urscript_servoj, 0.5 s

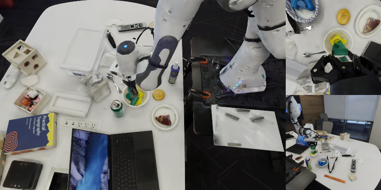R joints 15 36 -4 -128 9 163 -26, 515 85 119, -1 0 -100, -46 89 1, 60. Camera 416 544 994, 4 -45 -89, -100 -8 0
servoj([0.2578, 0.6252, -0.0775, -2.2389, 0.1595, 2.8497, -0.4505])
rq_move(81)

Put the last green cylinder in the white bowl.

servoj([0.1736, 0.6111, -0.0394, -2.3823, 0.1341, 2.9899, -0.6430])
rq_move(199)
